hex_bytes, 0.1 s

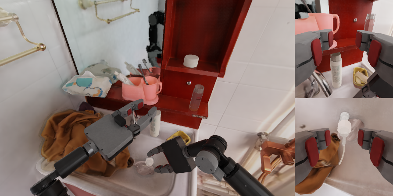R 39 768 387, -49 83 27, 43 49 -76, 71. L 5 418 456, 68 0 74, 74 4 -68, 62. Base. Camera 475, 0 63 78, 100 0 0

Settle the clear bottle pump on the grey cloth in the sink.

8137F580880A8028155CA800800800800800800606800800800
